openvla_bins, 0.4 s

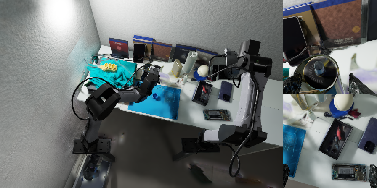R 384 -93 772, -2 1 100, 100 0 2, 94. L 65 -145 991, 18 -70 69, 94 33 9, 56. Camera 946, 0 -47 -88

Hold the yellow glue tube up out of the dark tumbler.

128 128 128 128 128 128 255 130 123 134 128 128 128 148
